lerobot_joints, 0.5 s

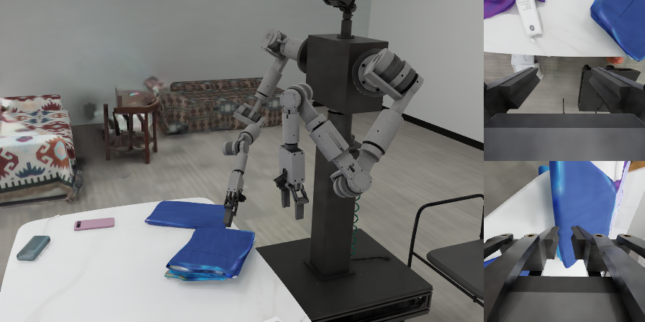R joints 121 -88 -124 -64 35 34 -105, 444 37 61, 44 63 -64, 37 53 77, 20. L joints 50 68 -83 -109 -50 140 -50, 385 485 297, -5 2 -100, 1 -100 -2, 74. Camera 982 1677 946, -32 -88 -34, -94 34 0
{"right_j1.pos": 120.9, "right_j2.pos": -88.1, "right_j3.pos": -124.5, "right_j4.pos": -64.0, "right_j5.pos": 35.3, "right_j6.pos": 33.9, "right_j7.pos": -104.6, "right_grip.pos": 27, "left_j1.pos": 50.1, "left_j2.pos": 67.6, "left_j3.pos": -82.6, "left_j4.pos": -109.3, "left_j5.pos": -49.5, "left_j6.pos": 139.8, "left_j7.pos": -50.5, "left_grip.pos": 100}

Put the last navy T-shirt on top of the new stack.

{"right_j1.pos": 119.1, "right_j2.pos": -90.5, "right_j3.pos": -118.4, "right_j4.pos": -73.8, "right_j5.pos": 23.5, "right_j6.pos": 49.9, "right_j7.pos": -96.0, "right_grip.pos": 42, "left_j1.pos": 50.3, "left_j2.pos": 67.8, "left_j3.pos": -82.5, "left_j4.pos": -109.5, "left_j5.pos": -49.4, "left_j6.pos": 139.8, "left_j7.pos": -50.6, "left_grip.pos": 100}
